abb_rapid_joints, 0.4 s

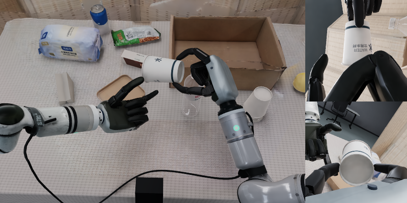R joints 25 -109 15 -88 -90 82 0, 378 -41 265, 18 98 -7, 87 -13 48, 54, tips -1 96 123, -13 138 143, -18 80 87, -32 84 75, -49 86 65. L joints -36 -74 -27 -119 24 18 -74, 350 31 236, 73 -55 42, 31 -28 -91, 93, tips 25 73 138, 40 153 144, 31 82 79, 47 86 69, 60 82 58. Camera -11 -21 729, 55 6 -84, 6 -100 -4
T_ROB_R: MoveAbsJ [25.0,-108.8,15.0,-88.4,-90.2,82.5,-0.4], vmax, fine, tool0;
T_ROB_R: g_MoveTo 53.5;
T_ROB_R: Set_thumb [-0.9,96.5,123.0];
T_ROB_R: Set_index [-12.9,137.7,143.2];
T_ROB_R: Set_middle [-18.1,80.3,87.0];
T_ROB_R: Set_ring [-32.4,83.9,75.3];
T_ROB_R: Set_little [-49.1,86.0,64.8];
T_ROB_L: MoveAbsJ [-36.3,-74.2,-27.4,-119.0,23.9,17.9,-74.0], vmax, fine, tool0;
T_ROB_L: g_MoveTo 93.2;
T_ROB_L: Set_thumb [25.1,72.6,137.7];
T_ROB_L: Set_index [39.8,153.1,144.1];
T_ROB_L: Set_middle [31.1,82.2,78.9];
T_ROB_L: Set_ring [47.2,86.0,68.9];
T_ROB_L: Set_little [59.9,81.8,57.6];

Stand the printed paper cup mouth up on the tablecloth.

T_ROB_R: MoveAbsJ [25.0,-108.8,15.0,-88.4,-90.3,82.6,-0.3], vmax, fine, tool0;
T_ROB_R: g_MoveTo 52.1;
T_ROB_L: MoveAbsJ [-42.7,-74.4,-28.1,-117.1,19.2,18.7,-76.0], vmax, fine, tool0;
T_ROB_L: g_MoveTo 91.9;
T_ROB_L: Set_thumb [25.1,72.4,137.8];
T_ROB_L: Set_index [39.8,153.2,144.1];
